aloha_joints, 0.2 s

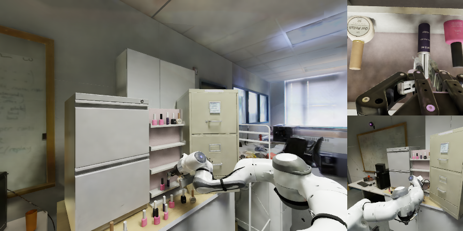R joints -72 78 80 -96 -116 149 45, 823 -141 153, 83 0 -56, 0 100 0, 16. Camera 35 452 573, 77 -63 1, -63 -77 -1
[-1.254, 1.354, 1.403, -1.672, -2.017, 2.595, 0.787, 0.18]

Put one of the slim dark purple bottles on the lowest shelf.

[-1.256, 1.355, 1.398, -1.676, -2.027, 2.596, 0.800, 0.00]
